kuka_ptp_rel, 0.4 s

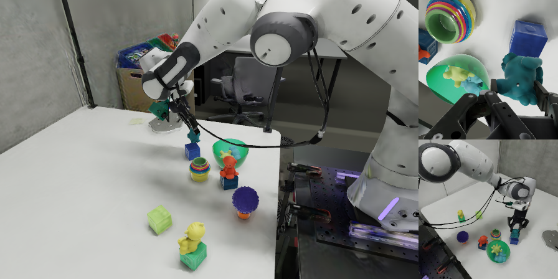R joints 5 60 -30 -76 10 110 113, 601 -247 144, -40 -17 -90, 68 -71 -17, 50. Camera 326 550 640, 21 -81 -54, -97 -26 0

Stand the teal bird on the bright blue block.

PTP_REL {A1 -0.04, A2 1.48, A3 0.16, A4 0.73, A5 0.00, A6 1.01, A7 0.42}
GRIP(10.7)
